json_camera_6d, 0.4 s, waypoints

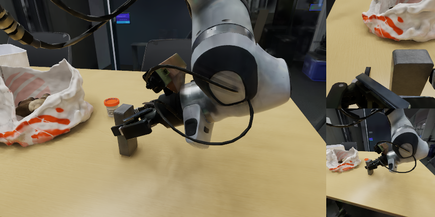R -94 32 512, -85 23 47, 36 -40 85, 88. Camera 352, -2 -89 -45
{"arm": {"position": [-0.094, 0.032, 0.512], "rotation": [-0.379, -0.889, -0.258, 0.356, -0.397, 0.846], "gripper": 0.088}}

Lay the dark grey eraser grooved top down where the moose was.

{"arm": {"position": [-0.084, 0.025, 0.518], "rotation": [-0.358, -0.889, -0.285, 0.370, -0.416, 0.831], "gripper": 0.088}}
